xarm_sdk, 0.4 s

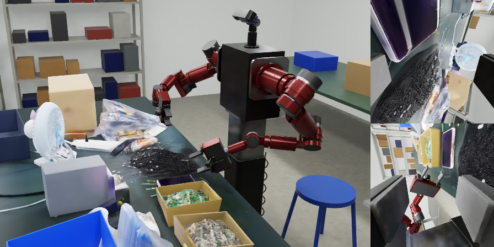R 369 -156 205, 8 94 -34, -3 -34 -94, 45. L 333 143 86, 83 -37 -42, 45 -1 89, 78. Camera 945 1676 884, -32 -88 -34, -94 34 0
right.set_servo_cartesian([368.9, -155.6, 205.2, -110.0, 0.2, -4.9])
right.set_gripper_position(485)
left.set_servo_cartesian([332.9, 143.1, 85.9, 115.1, 9.3, 70.2])
left.set_gripper_position(848)

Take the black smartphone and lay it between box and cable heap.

finish()
